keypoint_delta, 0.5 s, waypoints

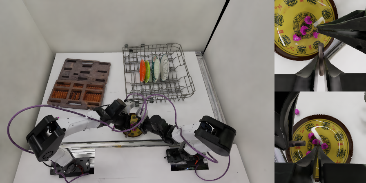R 9 932 355, -79 41 45, 50 3 86, 2. L -31 914 317, 57 81 12, 76 -47 -44, 11. Camera 984, 2 85 53, 100 -2 0

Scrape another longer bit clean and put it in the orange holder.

R508500511512498524510498514 L497504495486509502502499492
